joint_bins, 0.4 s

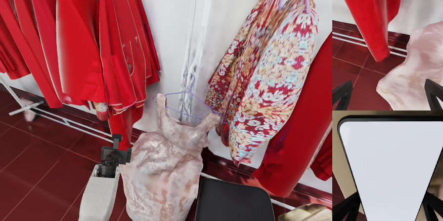R joints -5 -58 50 44 33 12 30, 271 -736 481, 1 -20 -98, 99 11 -2, 75. L joints -5 9 0 -97 0 40 1, 600 284 747, 79 6 -62, -3 -99 -14, 89. Torso joints -310. Base. Camera 158 60 1476, 71 -1 -71, 0 -100 2

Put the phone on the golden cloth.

121 138 131 112 133 134 123 175 128 128 128 128 128 128 128 252 128 128 128 128
